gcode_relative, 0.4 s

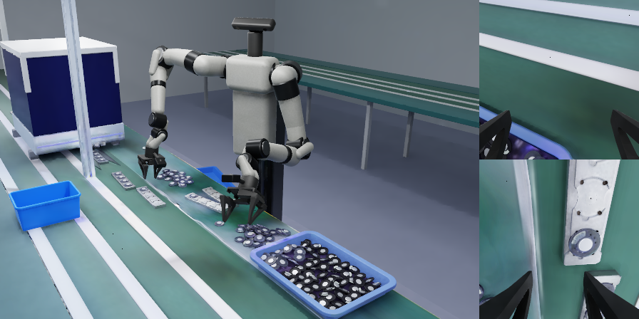R 258 -385 62, 11 -7 -99, 91 -39 13, 46. L 590 282 185, 73 13 -67, -2 -98 -20, 89. Base. Camera 1628 960 825, -79 -51 -34, -54 84 0

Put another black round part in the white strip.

T1 G91 G1 X-44.5 Y-5.7 Z6.9 A1.6 B2.9 C0.3 S47.4
